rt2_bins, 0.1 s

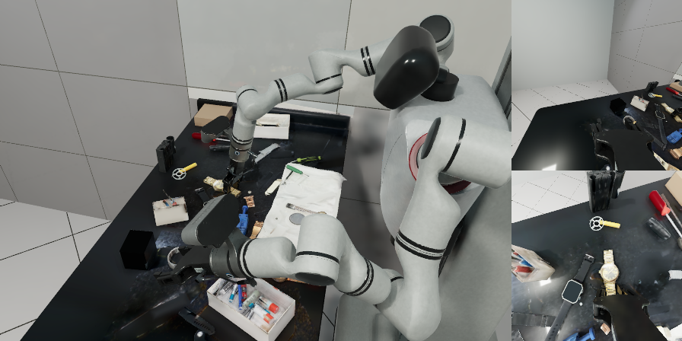R 475 -127 16, 22 -8 -97, -34 -94 0, 33. L 432 332 216, 80 -21 -56, -26 -97 0, 63. Camera 154 758 804, 21 -76 -61, -97 -26 -1

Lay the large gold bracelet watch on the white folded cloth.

0 128 128 128 127 129 129 255 128 128 128 128 128 128 0
